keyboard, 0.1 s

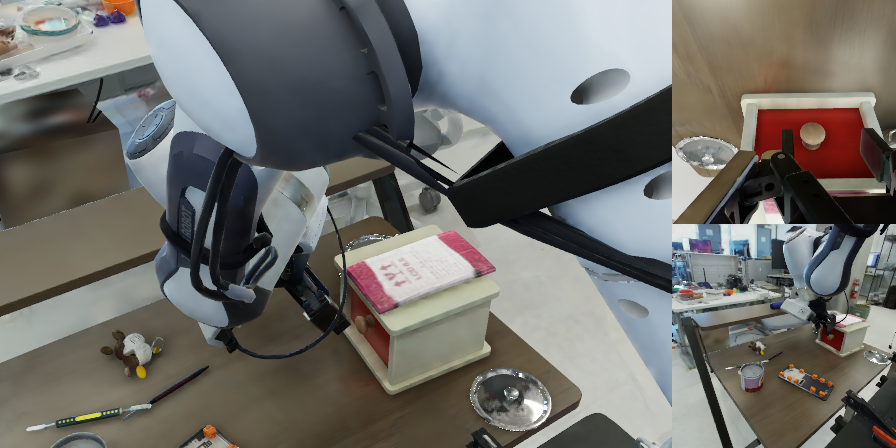R -9 635 664, 45 87 22, -45 0 89, 54. Camera 732, 0 60 80, 100 0 0

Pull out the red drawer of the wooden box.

> x1
